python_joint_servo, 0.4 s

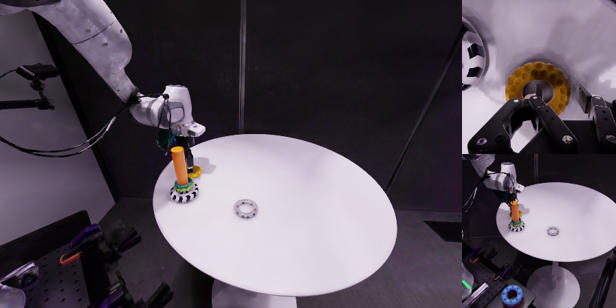R joints 19 35 0 -113 1 148 39, 577 196 20, 0 0 -100, 35 94 0, 46. Camera 254 -418 454, 60 63 -48, 72 -69 -1
arm.servo_j([0.335, 0.605, -0.005, -1.975, 0.021, 2.587, 0.682])
arm.gripper.move(0.046)

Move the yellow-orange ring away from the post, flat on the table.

arm.servo_j([0.332, 0.624, -0.005, -1.959, 0.020, 2.596, 0.675])
